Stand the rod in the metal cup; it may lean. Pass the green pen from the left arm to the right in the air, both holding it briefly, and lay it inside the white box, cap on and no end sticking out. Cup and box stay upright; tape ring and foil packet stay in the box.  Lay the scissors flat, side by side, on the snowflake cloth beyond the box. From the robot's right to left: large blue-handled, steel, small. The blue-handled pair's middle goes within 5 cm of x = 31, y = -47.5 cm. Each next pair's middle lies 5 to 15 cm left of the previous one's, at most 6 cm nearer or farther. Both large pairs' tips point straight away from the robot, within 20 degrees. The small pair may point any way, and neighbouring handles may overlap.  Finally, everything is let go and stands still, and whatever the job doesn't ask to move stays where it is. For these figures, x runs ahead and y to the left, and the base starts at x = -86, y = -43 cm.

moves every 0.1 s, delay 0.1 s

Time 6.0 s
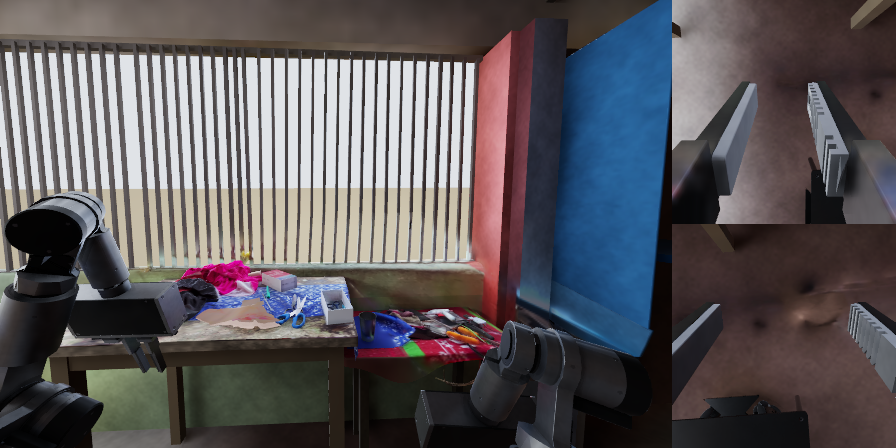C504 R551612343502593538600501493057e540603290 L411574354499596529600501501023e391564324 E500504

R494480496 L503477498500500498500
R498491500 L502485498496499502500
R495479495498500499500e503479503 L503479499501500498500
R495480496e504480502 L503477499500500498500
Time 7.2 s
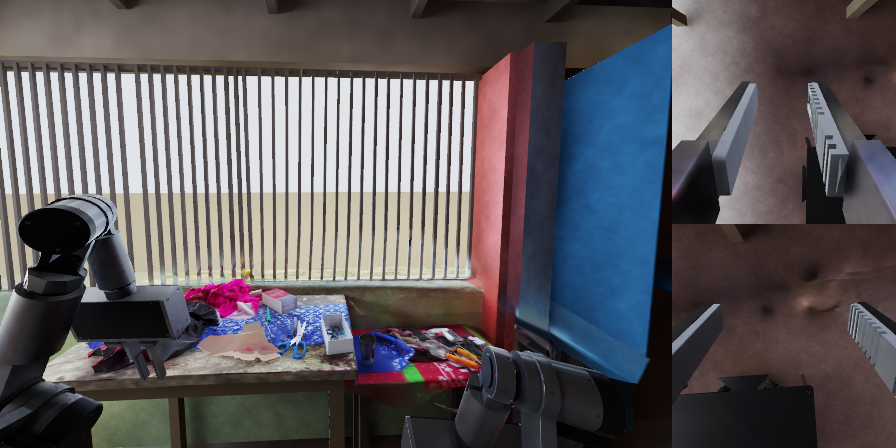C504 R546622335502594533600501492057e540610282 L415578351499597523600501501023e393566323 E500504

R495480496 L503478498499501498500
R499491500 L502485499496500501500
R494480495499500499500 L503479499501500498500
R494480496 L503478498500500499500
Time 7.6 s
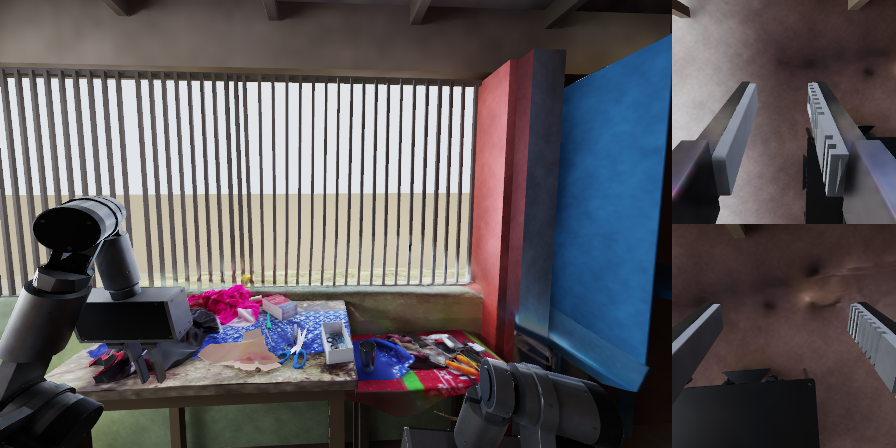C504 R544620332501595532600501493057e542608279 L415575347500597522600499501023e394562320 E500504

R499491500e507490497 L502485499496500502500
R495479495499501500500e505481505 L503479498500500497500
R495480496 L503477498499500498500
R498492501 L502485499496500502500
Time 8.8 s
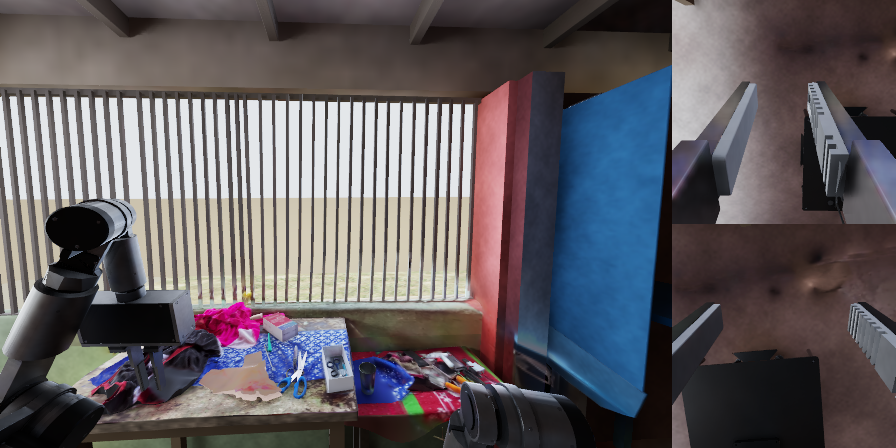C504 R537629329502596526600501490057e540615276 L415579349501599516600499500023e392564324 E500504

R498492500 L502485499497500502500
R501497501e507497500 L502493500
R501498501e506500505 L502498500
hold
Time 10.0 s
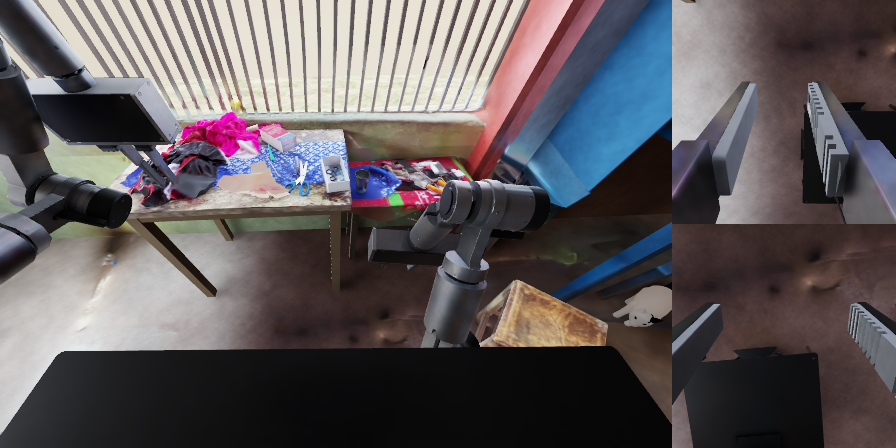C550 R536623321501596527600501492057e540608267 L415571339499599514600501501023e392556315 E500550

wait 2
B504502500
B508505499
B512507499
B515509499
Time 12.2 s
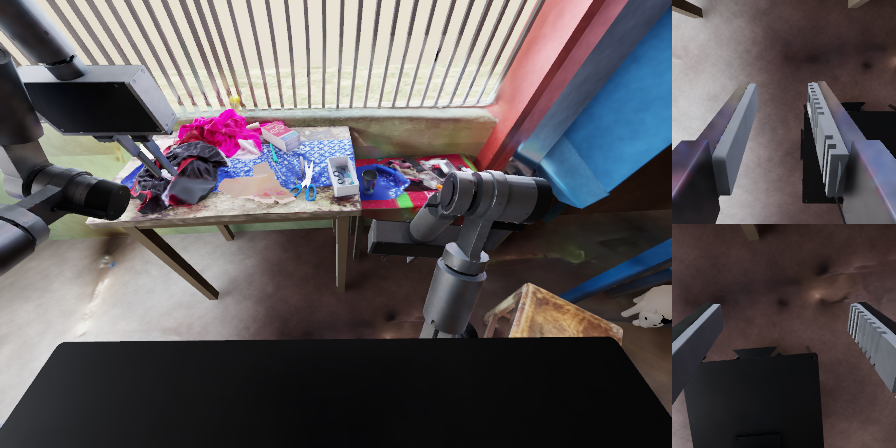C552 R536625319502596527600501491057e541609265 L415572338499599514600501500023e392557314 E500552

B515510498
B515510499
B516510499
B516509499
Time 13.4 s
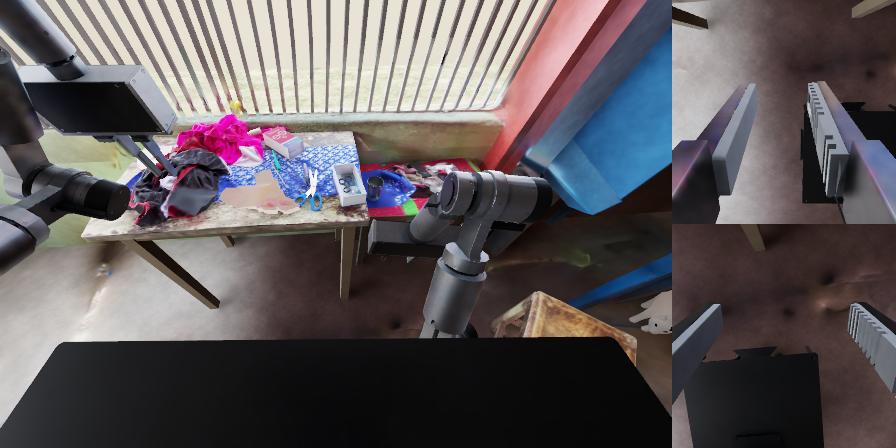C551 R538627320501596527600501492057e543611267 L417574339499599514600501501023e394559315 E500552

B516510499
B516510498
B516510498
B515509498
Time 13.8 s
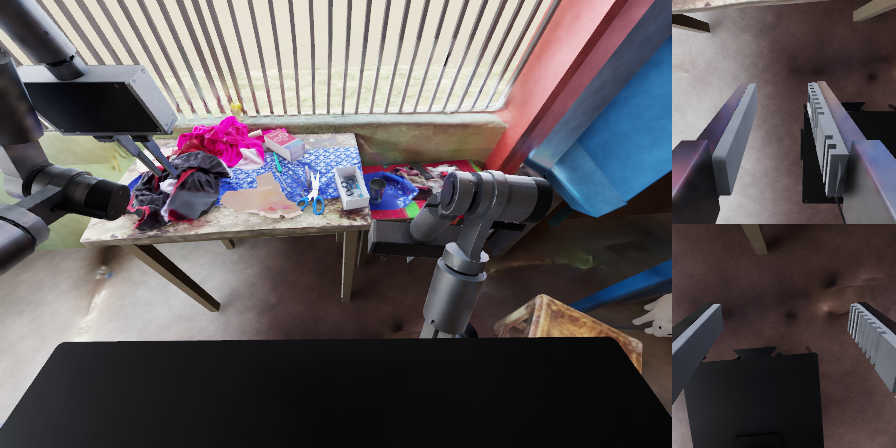C551 R536622325501596527600501492057e540606271 L415569344499599514600501501023e392554319 E500552

B515509498
B515509499
B516510499
B516510498
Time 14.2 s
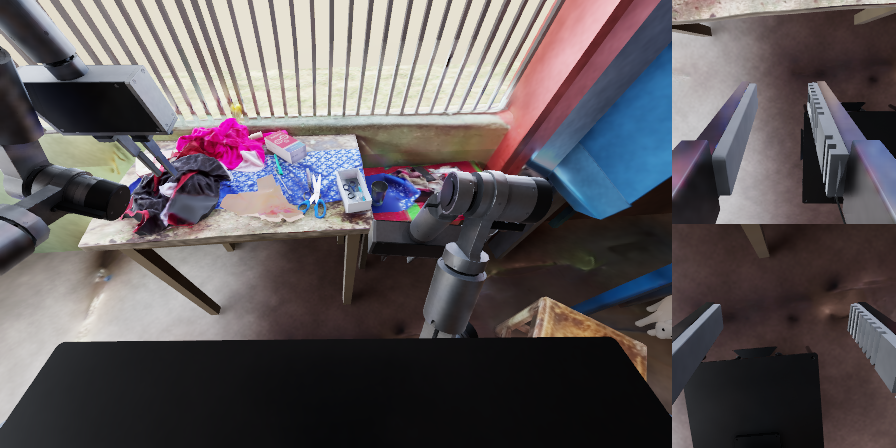C552 R536625322501596527600501492057e541609268 L414573340499599514600501501023e392557316 E500552

B516510498
B516510498
B516510499
B516510499
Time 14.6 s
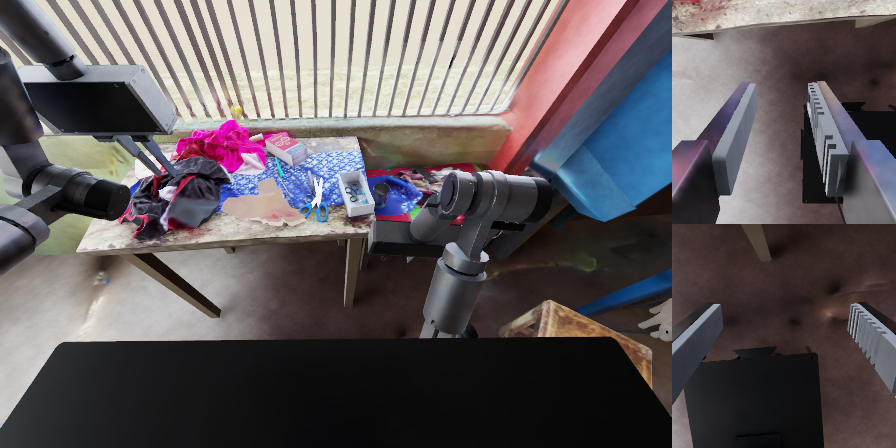C551 R535627326501596527600501493057e540611273 L413574344499599514600501502023e391559319 E500552

B516510498
B515510498
B515510498
B515509498
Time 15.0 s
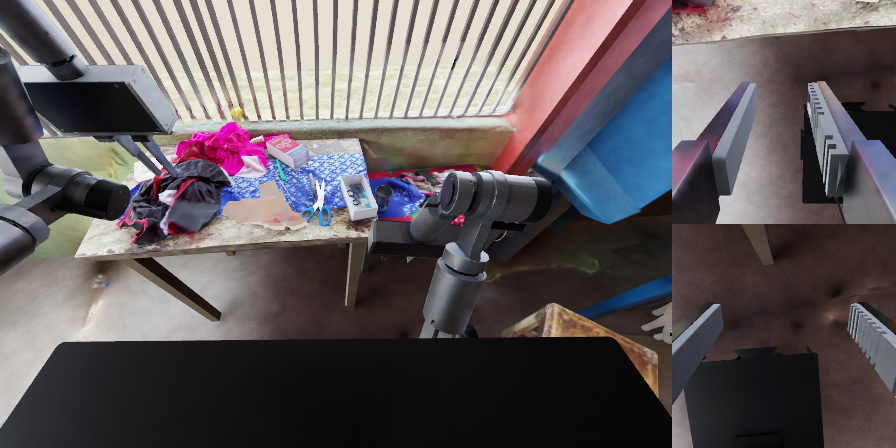C551 R531621322502596527600501491057e535605269 L410569342499599514600501500023e387553318 E500552

B516509499
B516509499
B516510498
B516510498
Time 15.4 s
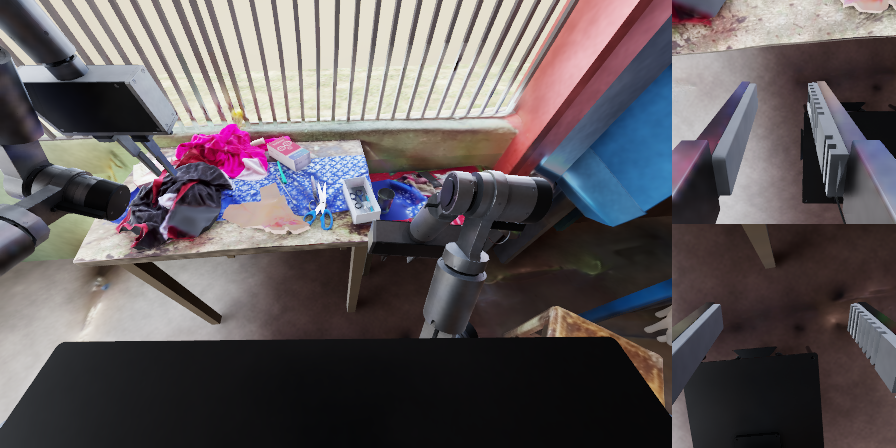C552 R535625321501596527600501493057e541610267 L414573338499599514600501502023e392557313 E500552

B515510498
B515510498
B515510498
B516510499
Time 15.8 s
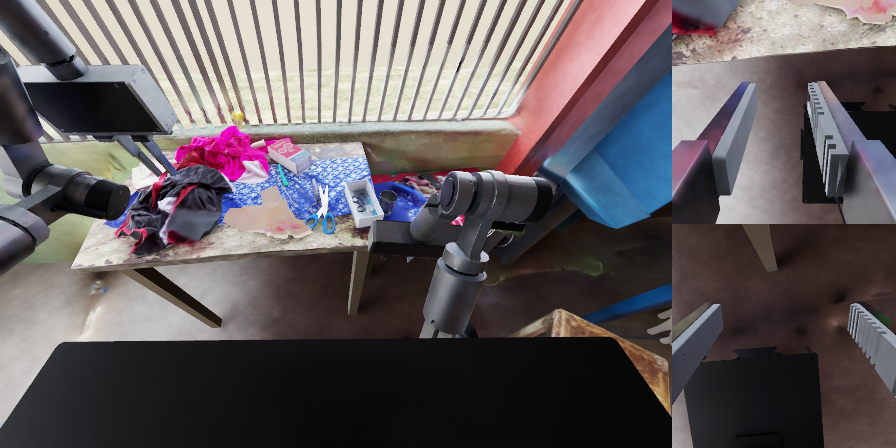C552 R531625324501596527600501492057e536609271 L410572343499599514600501501023e387557318 E500552

B516510499
B516510499
B516510498
B516509498
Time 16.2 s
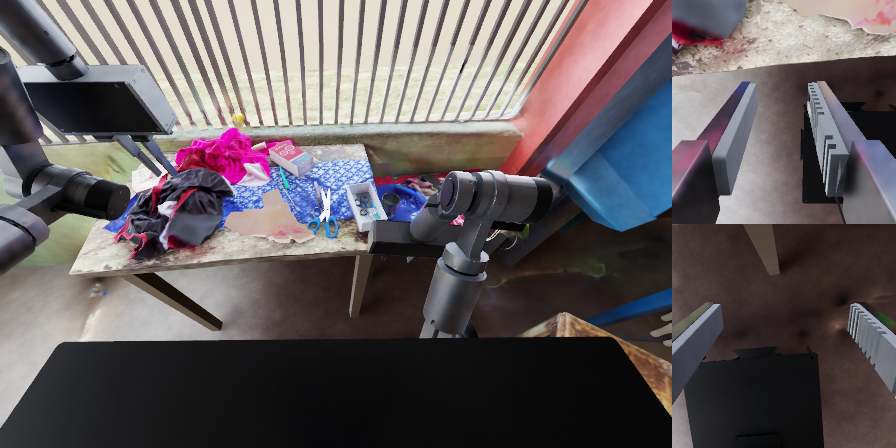C551 R533622322501596527600501493057e538606268 L412569340499599514600501502023e389554315 E500552

B516509498
B515509498
B515510498
B515510498
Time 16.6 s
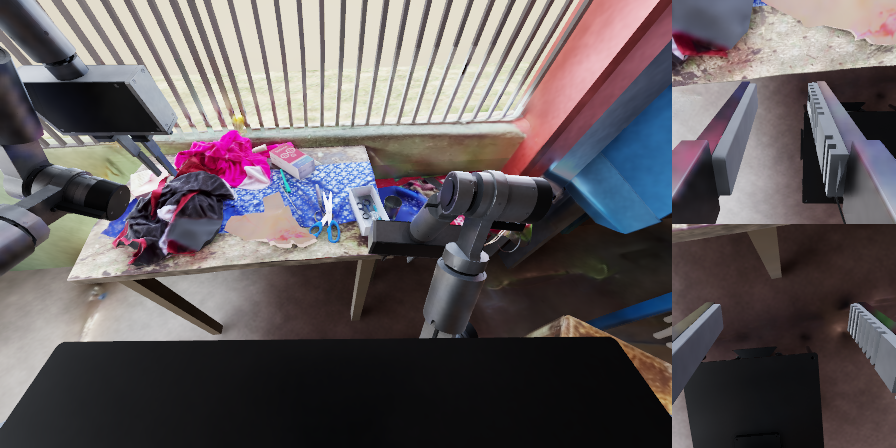C552 R538621323501596527600501493057e543605270 L416569341499599514600501502023e394553316 E500552

B516510499
B516510499
B516510499
B516510498
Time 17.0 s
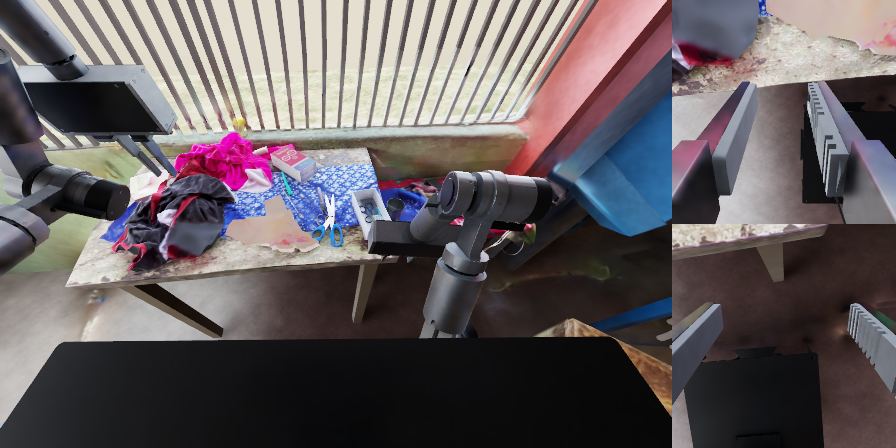C551 R537624322502596527600501491057e541608269 L416571342499599514600501500023e393556317 E500552

B515510498
B515510498
B515510498
B516509498
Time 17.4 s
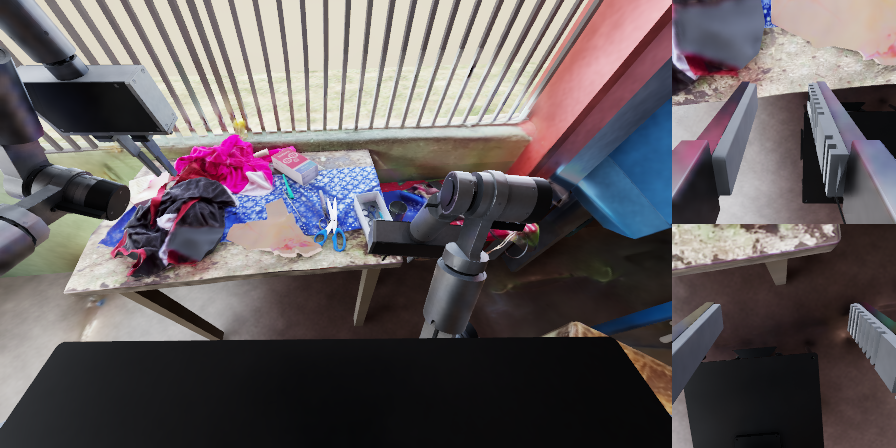C551 R536624321501596527600501492057e541608267 L415571339499599514600501501023e392556314 E500552

B516509499
B516509499
B516510498
B515510498
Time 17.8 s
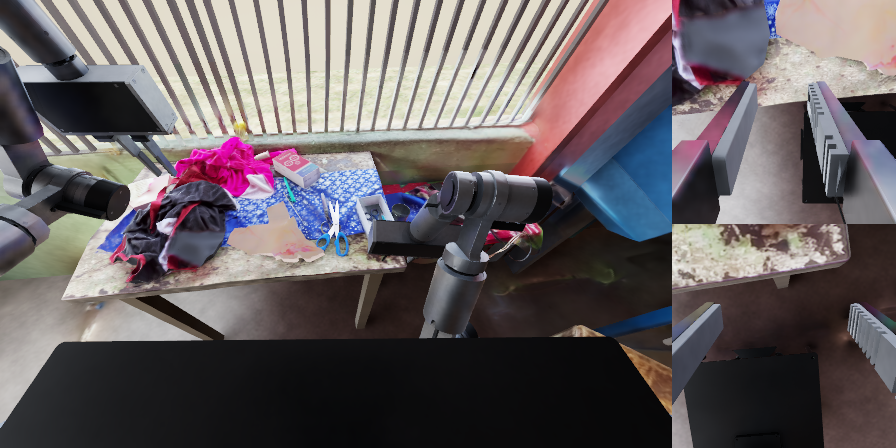C551 R534625322501596527600501493057e540610269 L413573340499599514600501502023e390557315 E500552

B515510498
B515510499
B516510499
B516510498
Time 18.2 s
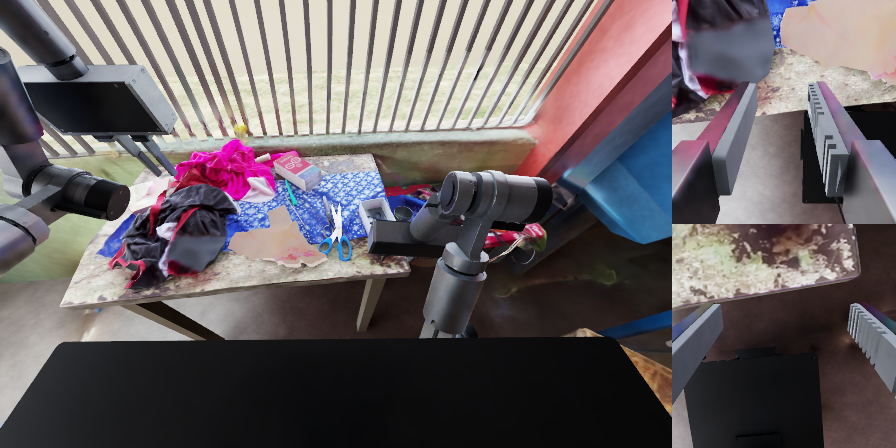C552 R538626323501596527600501492057e543610269 L417573341499599514600501501023e394558317 E500552

B516510498
B516510498
B516510498
B516510499
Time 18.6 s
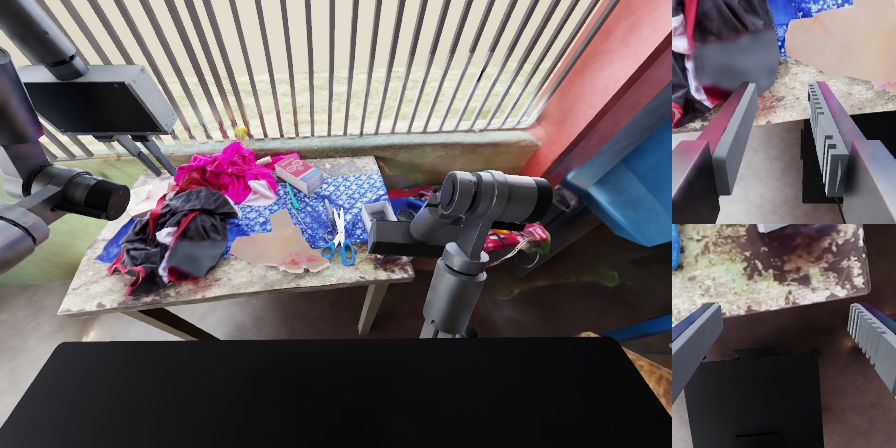C551 R537622321501596527600501493057e542606268 L415569338499599514600501502023e393554313 E500552

B515509499
B515509498
B515509498
B516510498
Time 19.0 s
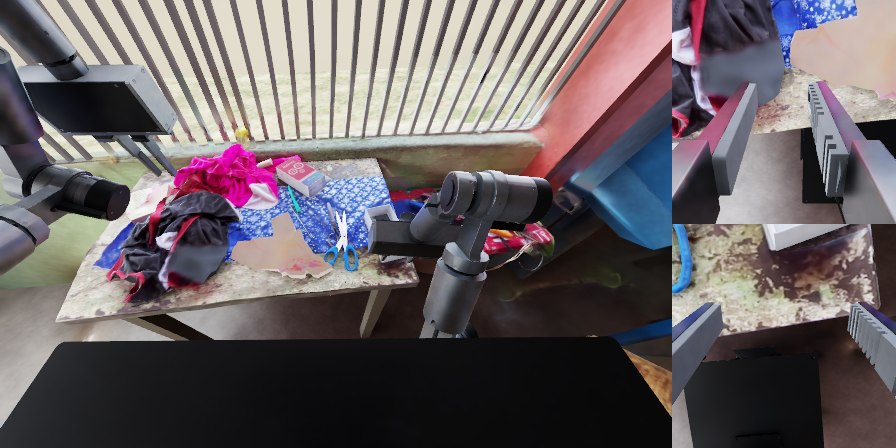C551 R534623321502596527600501491057e539607267 L413570340499599514600501500023e390555316 E500552

B516510498
B516510498
B516510499
B515510499
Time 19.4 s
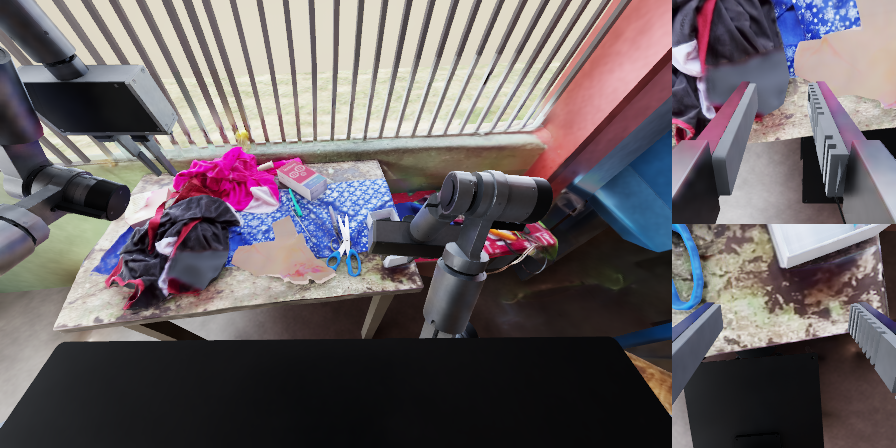C552 R530625321501596527600501492057e535609267 L409572339499599514600501501023e386557314 E500552

B515510498
B515510498
B516510498
B516510499
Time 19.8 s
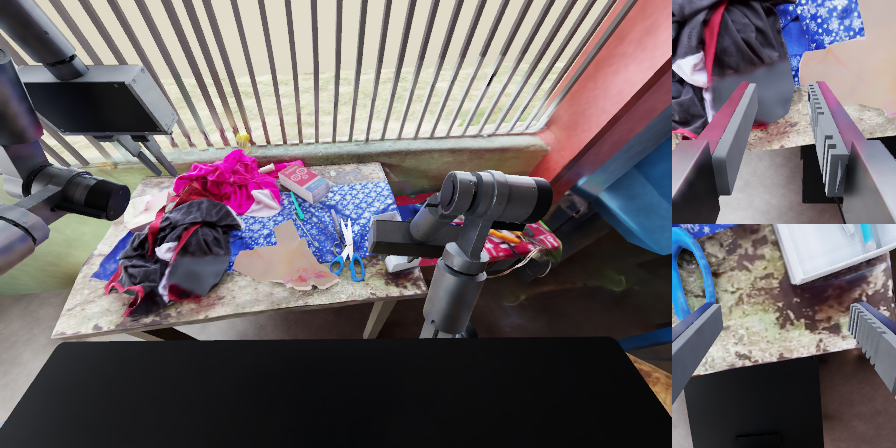C551 R537623323501596527600501492057e542608269 L416571341499599514600501501023e393556316 E500552

B516510499
B516510498
B516509498
B515509498
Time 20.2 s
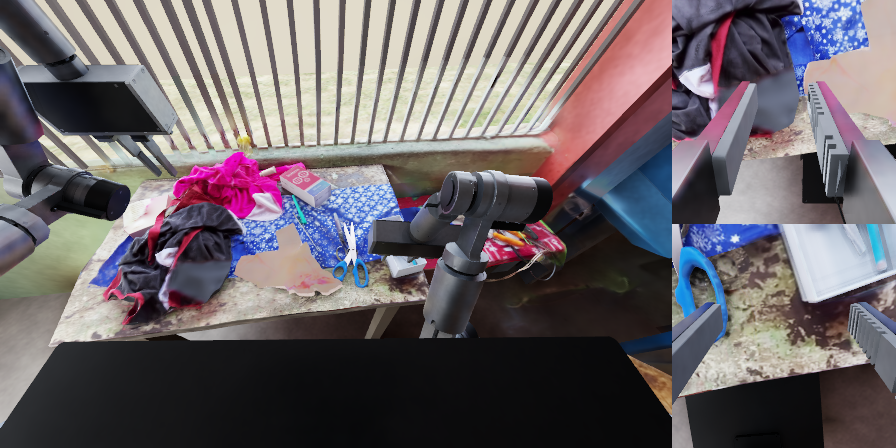C551 R538626322501596527600501492057e543610269 L417573340499599514600501501023e394558316 E500552

B515509498
B515510498
B516510499
B516510499
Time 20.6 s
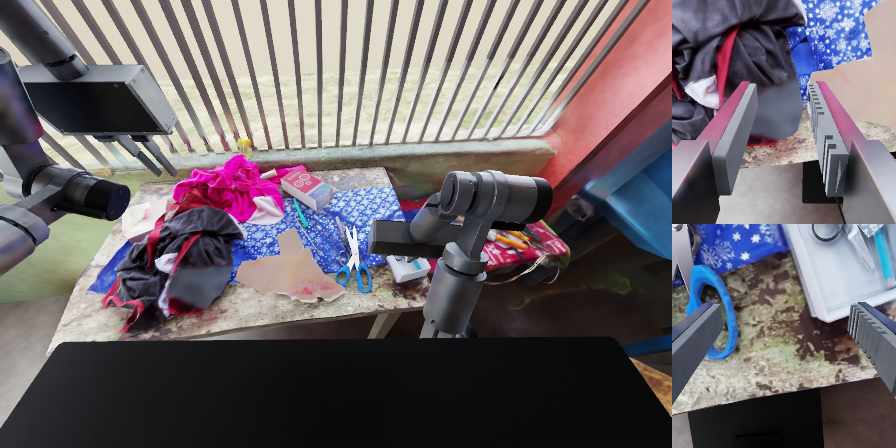C551 R535625323501596527600501493057e540609269 L413572341499599514600501502023e391557316 E500552

B516510499
B516510498
B515510498
B515510498
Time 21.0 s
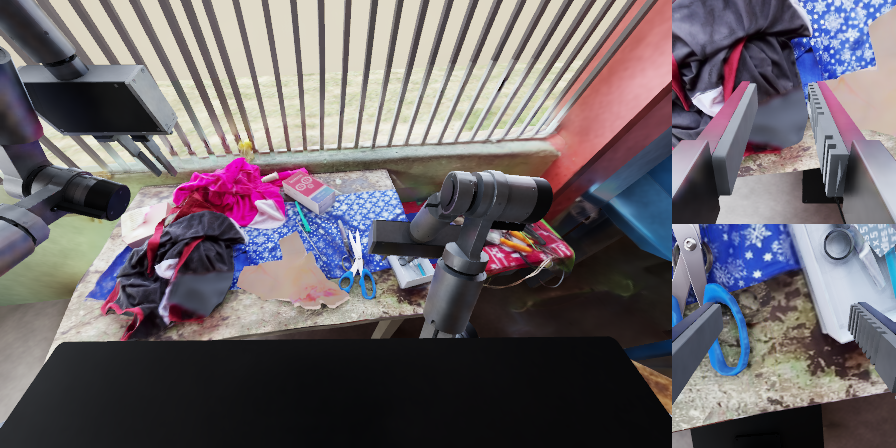C552 R534627326501596527600501492057e539611273 L413574344499599514600501501023e390559319 E500552

B515510498
B516510498
B516509499
B516509499
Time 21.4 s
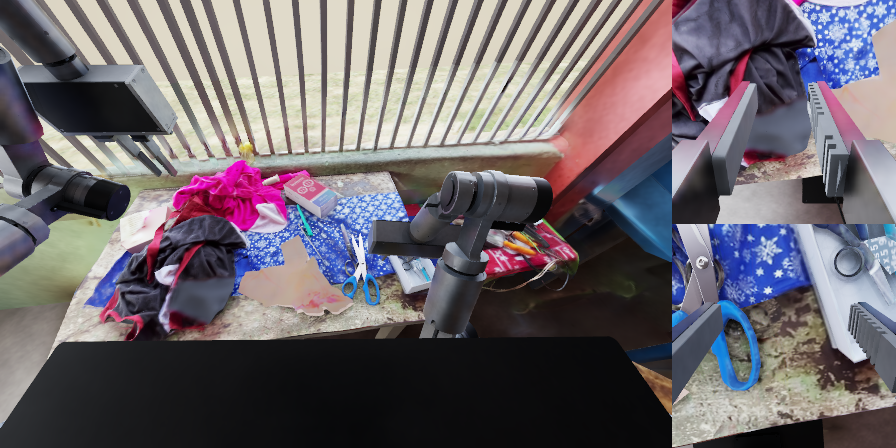C551 R534625321501596527600501494057e540609267 L413572337499599514600501503023e391557312 E500552

B516510498
B515510498
B515510498
B511507499
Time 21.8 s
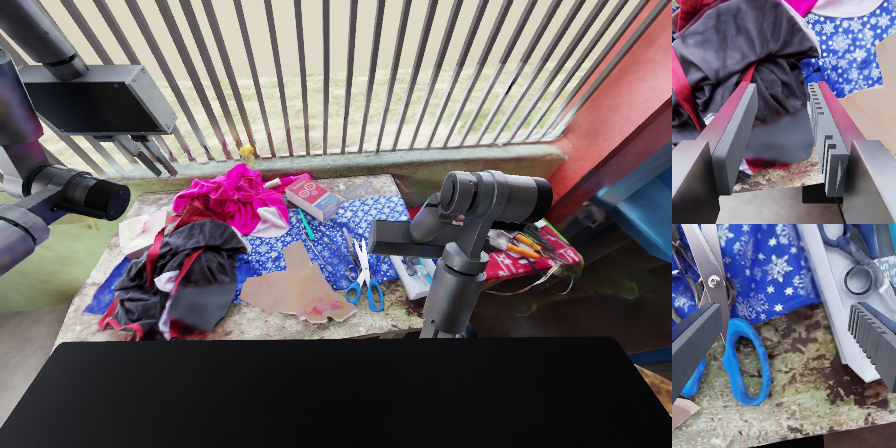C552 R537628322501596527600501493057e542612268 L415575340499599514600501502023e393560315 E500552

B507505499
hold
hold
hold
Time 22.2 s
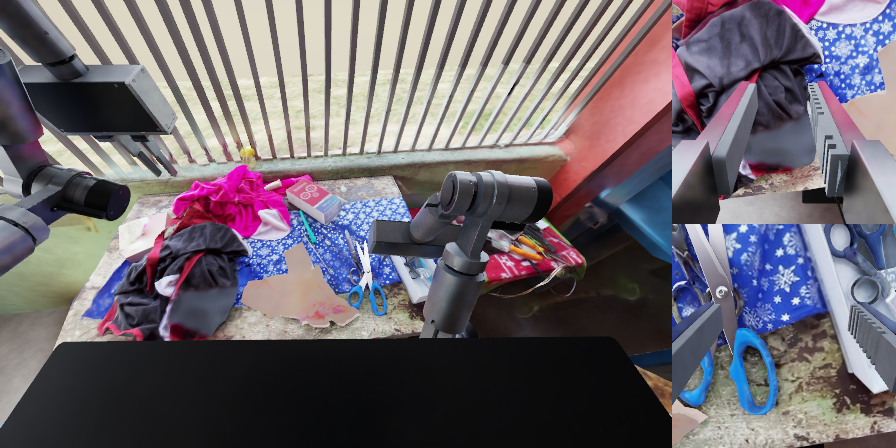C552 R535625320501596527600501492057e541610265 L414572338499599514600501501023e392557313 E500552

hold
R498502500e501502499
R492507498501501500500e505507496
R485515494502501499500e510514492
R479523488e514518488
R476529481e516520485
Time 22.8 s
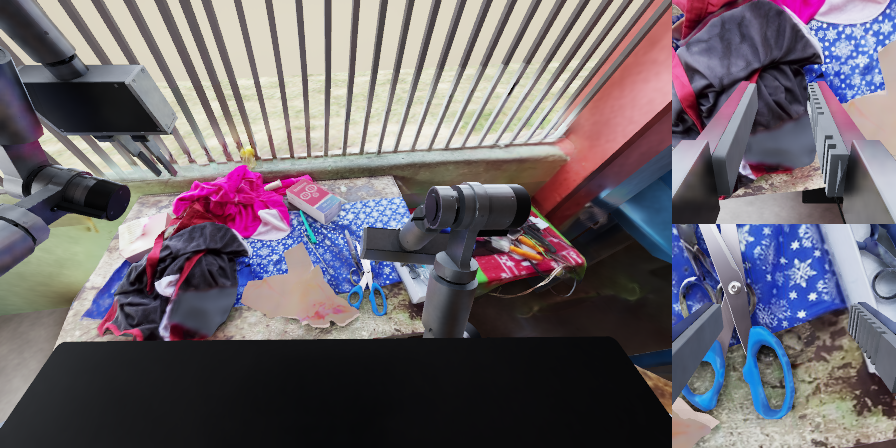C552 R528632316502596529600501491057e546615262 L414572338499599514600501501023e392557313 E500552

R476533475e517520483
R479533471498499501500e517518484
R484528472496499501500e513513487
R491517482e508507492
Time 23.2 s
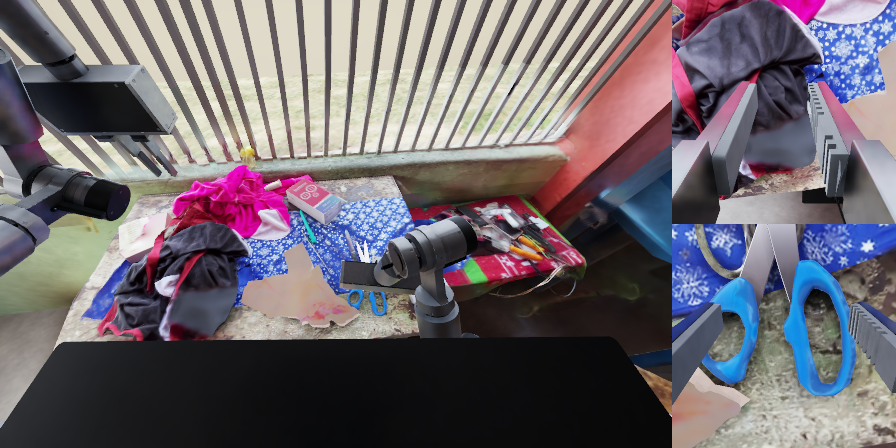C552 R520645305501597526600501491057e551622257 L414572338499599514600501501023e392557313 E500552

R497506493e503502497
hold
hold
hold
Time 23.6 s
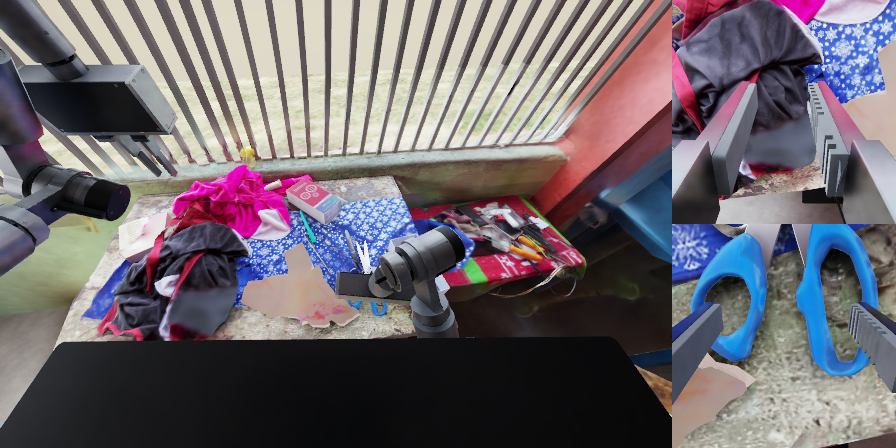C552 R519646304501597526600501491057e552623256 L414572338499599514600501501023e392557313 E500552

hold
R500502502
R500503503
R500502501
R501502501
R501503502
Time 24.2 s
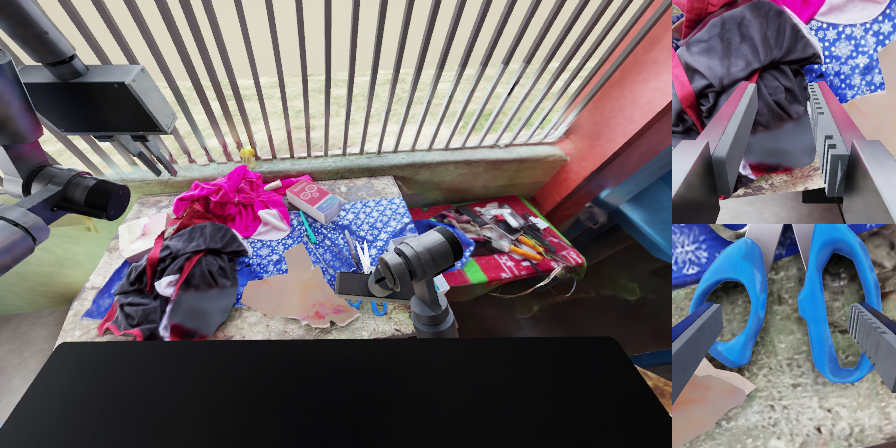C552 R519647304501597526600501492057e553623255 L414572338499599514600501501023e392557313 E500552

R500502501
R500503500
R500504500
R500504500
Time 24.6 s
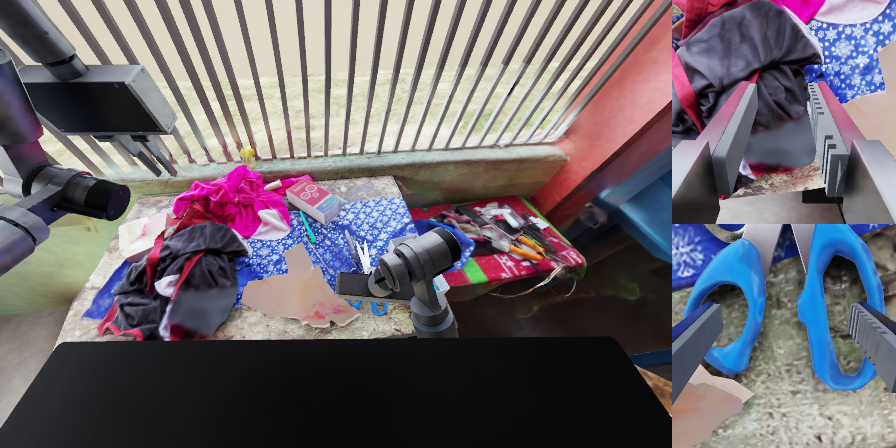C552 R519648305501597526600501492057e553624255 L414572338499599514600501501023e392557313 E500552

R500503500
R500503500
R500503500
R500503500
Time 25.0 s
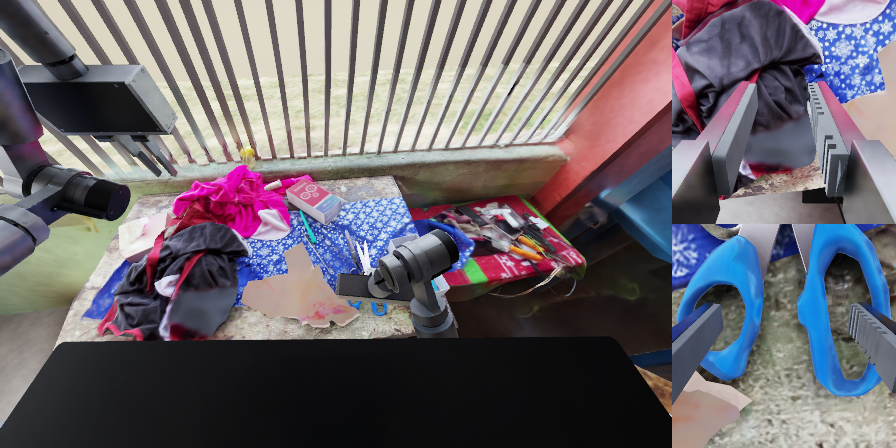C552 R520650305501597526600501491057e554625254 L414572338499599514600501501023e392557313 E500552

R500503500
R500504500
R500504500
R500503500
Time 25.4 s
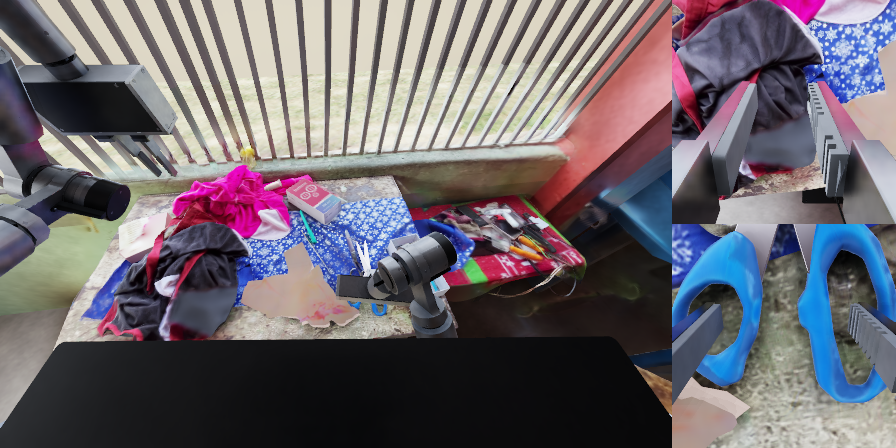C552 R520652305501597526600501491057e555625253 L414572338499599514600501501023e392557313 E500552

R500502499
R500502499
R500502500
R500502500
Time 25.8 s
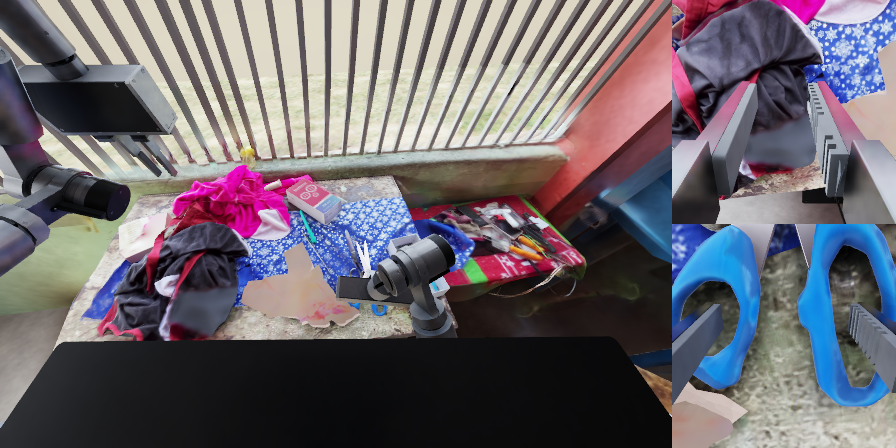C552 R520653305501597526600501491057e555626252 L414572338499599514600501501023e392557313 E500552

R500502500
R500503500
R500500500
R500500500
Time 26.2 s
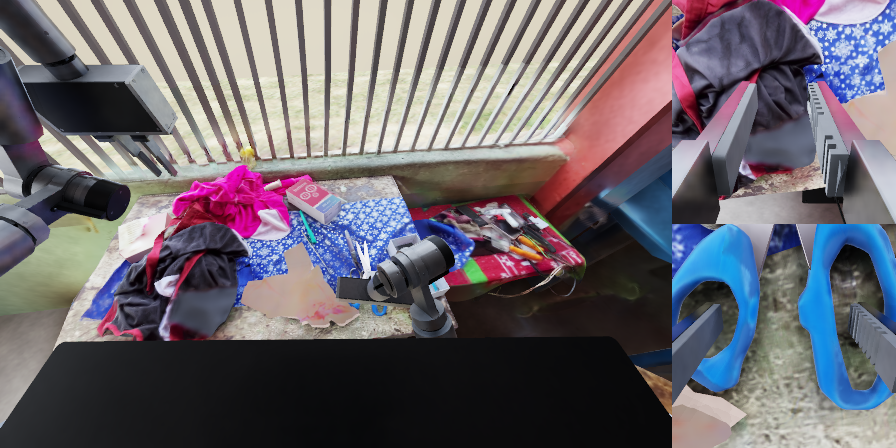C552 R519653305501597526600501491057e555626252 L414572338499599514600501501023e392557313 E500552

R500500500
R500498499
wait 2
R500499500500500500460
R500499500500500500460
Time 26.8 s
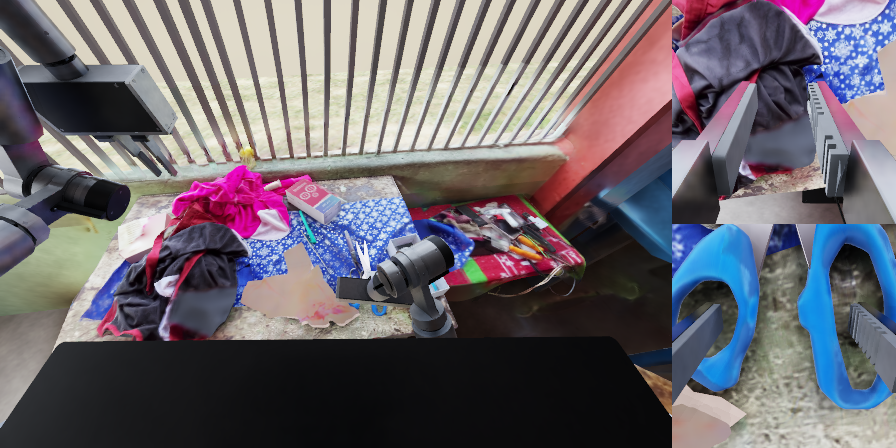C552 R520653305501597526600501491046e555626252 L414572338499599514600501501023e392557313 E500552

R500499500500500500460
R500500500500500500468
R500500500500500500477
R500500500500500500477
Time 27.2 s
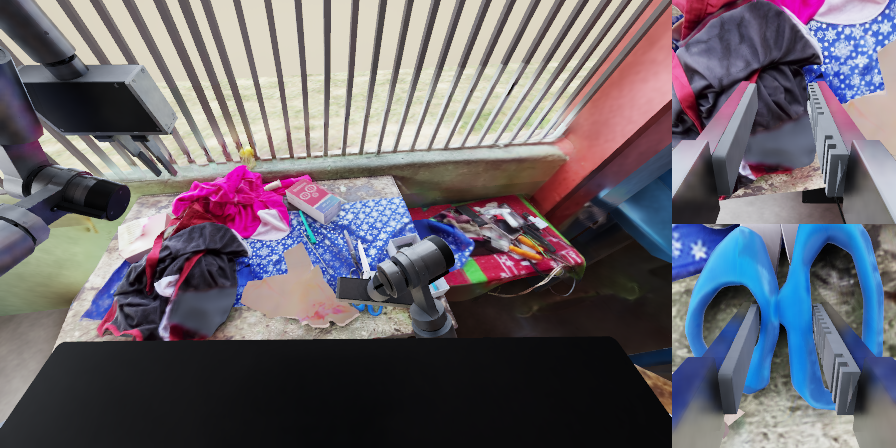C552 R520653305501597526600501492024e555625253 L414572338499599514600501501023e392557313 E500552

R500500500500500500477
R500494501
R500489502
R501487507
R500485511500499500490
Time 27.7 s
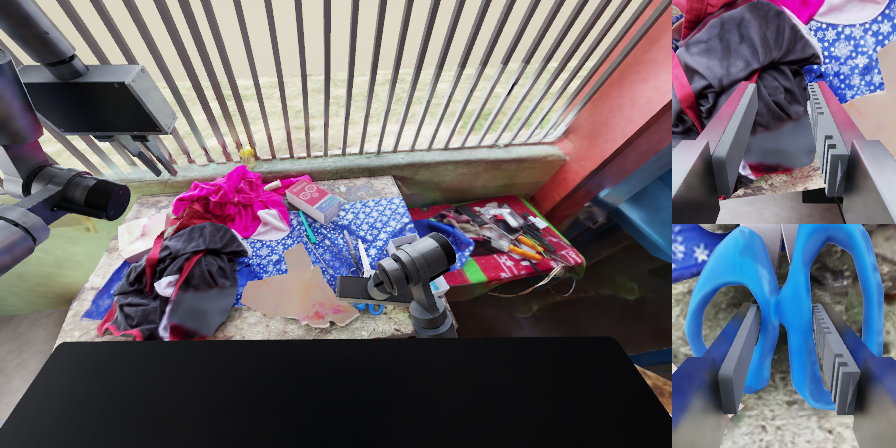C552 R520649306502597526600500492024e554623258 L414572338499599514600501501023e392557313 E500552

R500479525500497500490
R501473537500497500490
R501471540501497500490
R500471540501497500490
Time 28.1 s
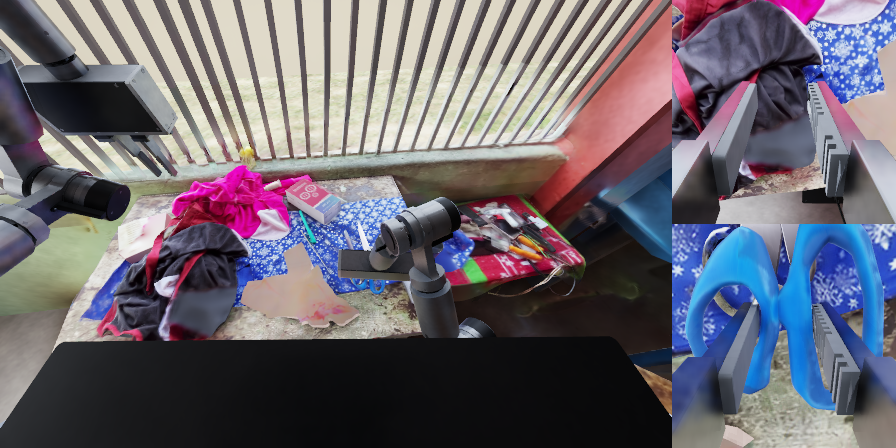C552 R520640319501597526600500496024e552616269 L414572338499599514600501501023e392557313 E500552

R500471540500497500490
R500470540500496500490
R501470540500497500490
R501470540500497500490
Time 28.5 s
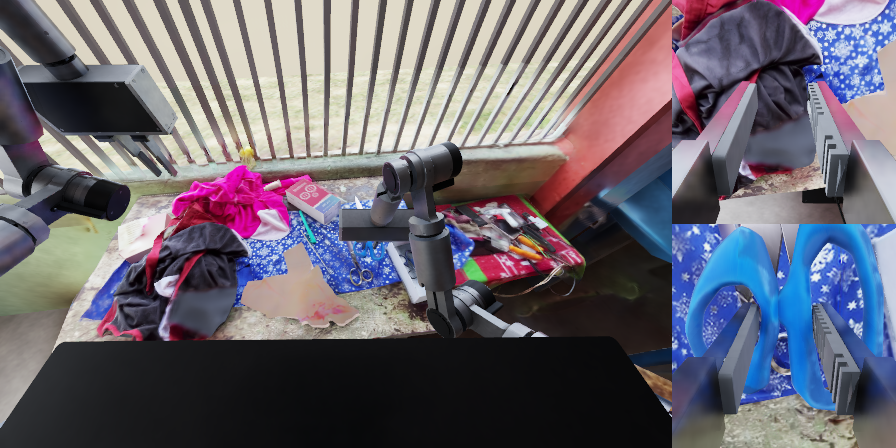C552 R520626339500597525600500501024e550604283 L414572338499599514600501501023e392557313 E500552

R500483522
R500496505
hold
hold
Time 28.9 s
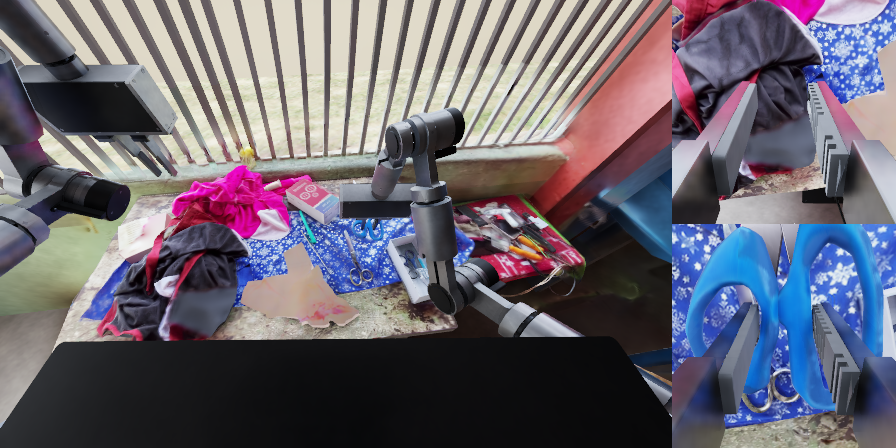C552 R520623343499597526600500503024e551600288 L414572338499599514600501501023e392557313 E500552

R504504508e502502500
R517515526500499502490e507506499
R535529543500498503490e512511498
R552543550500498502490e515513498
R562551545500498499490e517514497
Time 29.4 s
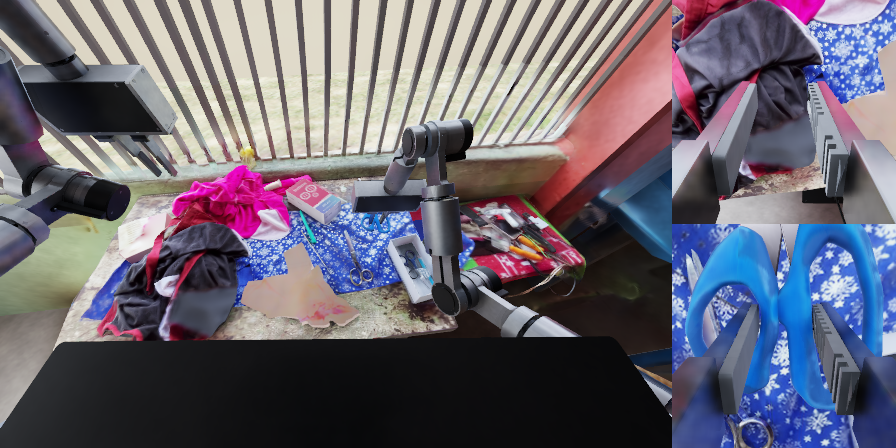C552 R533635359495596526600503507024e554602288 L414572338499599514600501501023e392557313 E500552

R559548531500499497490e515512497
R540532517e510508497
R515513505e504503499
R502502501
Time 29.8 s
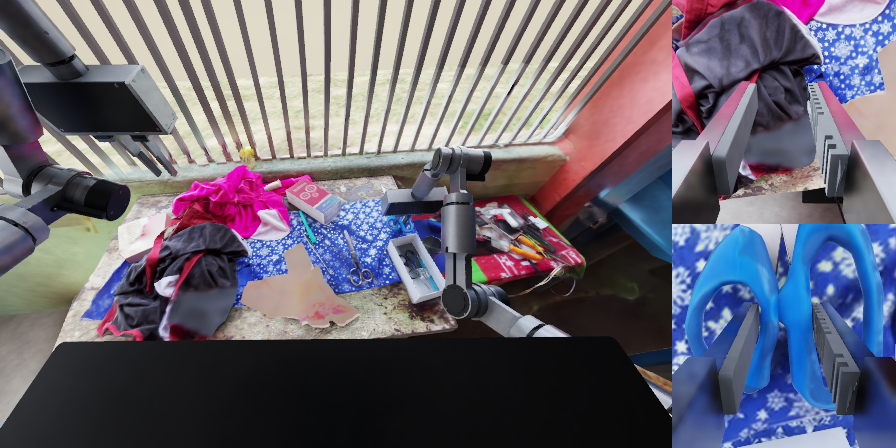C552 R552649367498597525600501507024e559606287 L414572338499599514600501501023e392557313 E500552

hold
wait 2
R500502500
R500504500
R500505500
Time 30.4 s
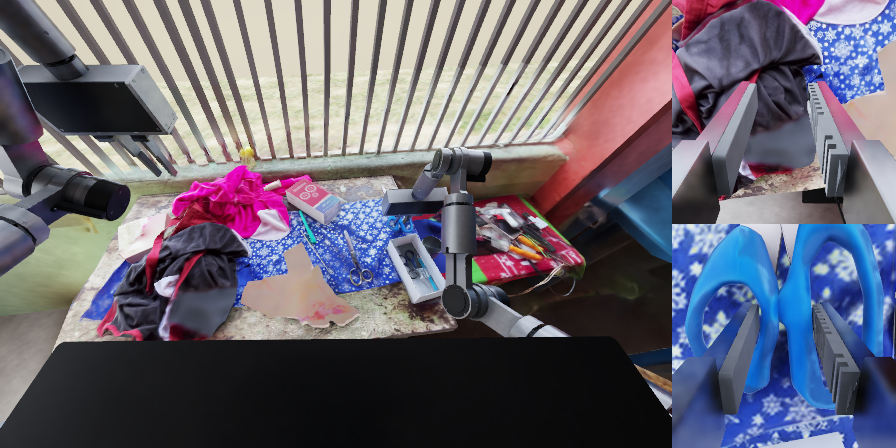C552 R551650368498597526600501507024e559607287 L414572338499599514600501501023e392557313 E500552

R500504500
R500503500
R500503500
R500504500
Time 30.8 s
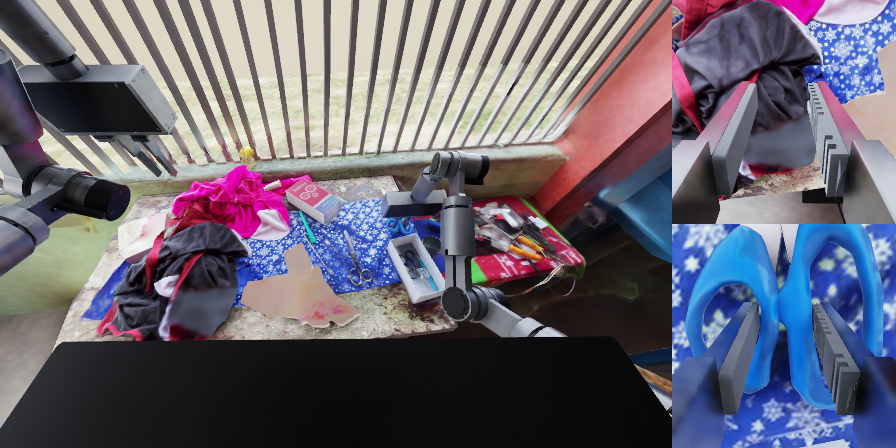C552 R551652368497597525600501507024e559607286 L414572338499599514600501501023e392557313 E500552

R500504500
R500504500
R500504500
R500502500
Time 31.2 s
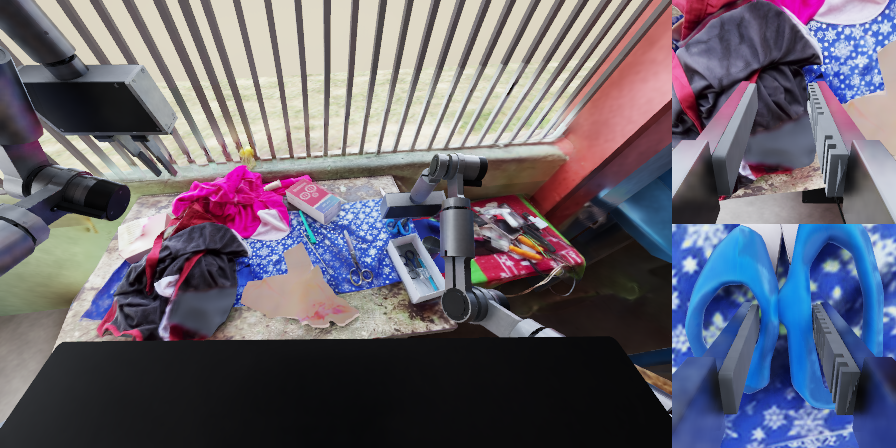C552 R551653368497597526600501507024e559608286 L414572338499599514600501501023e392557313 E500552

hold
hold
hold
R500500500500499500514
R500500500500499500514
